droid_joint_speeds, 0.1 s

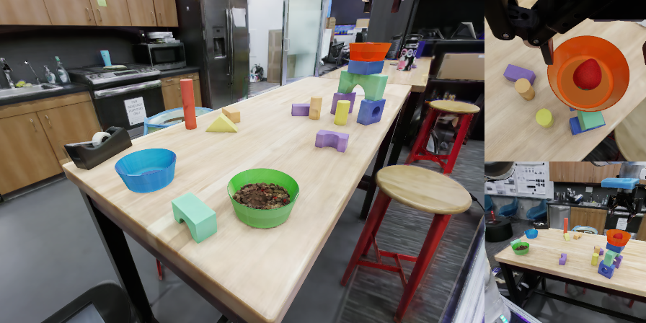R joints -25 11 -18 -84 4 95 -13, 476 -402 317, 0 0 -100, -50 -87 0, 89. Camera 156 430 276, 65 -58 -48, -67 -74 -2

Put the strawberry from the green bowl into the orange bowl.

done
